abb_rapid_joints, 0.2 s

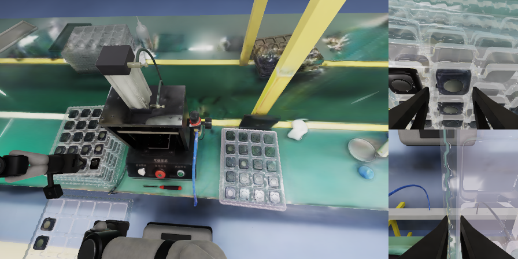R joints -60 14 -96 -104 -38 2 -68, 254 91 69, -1 -1 -100, 1 100 -1, 12. L joints -47 58 -56 -84 -79 -46 -27, 465 319 92, 26 1 -97, -9 100 -1, 47. Camera 350 -176 671, 43 7 -90, 6 -100 -5
T_ROB_R: MoveAbsJ [-59.7,14.2,-96.1,-103.5,-38.4,2.2,-67.5], vmax, fine, tool0;
T_ROB_R: g_MoveTo 12.3;
T_ROB_L: MoveAbsJ [-46.7,58.3,-56.2,-84.2,-79.5,-46.2,-26.7], vmax, fine, tool0;
T_ROB_L: g_MoveTo 46.8;

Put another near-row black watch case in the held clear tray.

T_ROB_R: g_MoveTo 0.0;
T_ROB_L: MoveAbsJ [-46.2,57.8,-56.2,-83.5,-80.4,-46.0,-26.6], vmax, fine, tool0;
